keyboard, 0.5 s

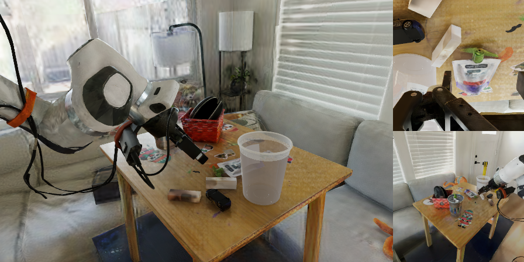R -7 307 587, 59 77 24, -38 0 93, 72. Camera 391, -1 39 92, 100 3 0

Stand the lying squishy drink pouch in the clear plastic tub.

> a1 f6 w3 q1
